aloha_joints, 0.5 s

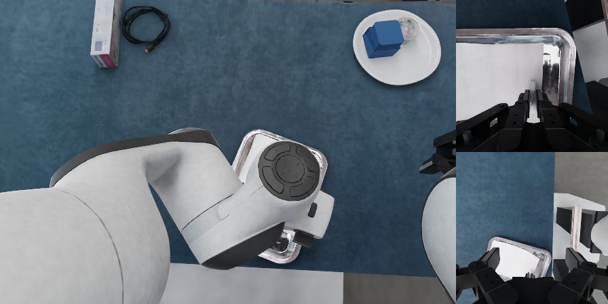R joints -3 -42 -6 -155 -3 111 38, 312 -301 299, -4 2 -100, -100 -2 4, 85. L joints -31 10 -16 -144 6 153 9, 310 -97 74, -1 0 -100, -96 28 1, 9. Camera 208 -41 794, 29 3 -96, 9 -100 0
[-0.545, 0.182, -0.277, -2.509, 0.101, 2.674, 0.160, 0.10, -0.054, -0.732, -0.099, -2.702, -0.060, 1.936, 0.663, 1.00]

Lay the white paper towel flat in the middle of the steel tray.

[-0.580, 0.225, -0.269, -2.565, 0.162, 2.772, 0.065, 0.00, -0.054, -0.732, -0.099, -2.702, -0.060, 1.936, 0.663, 1.00]
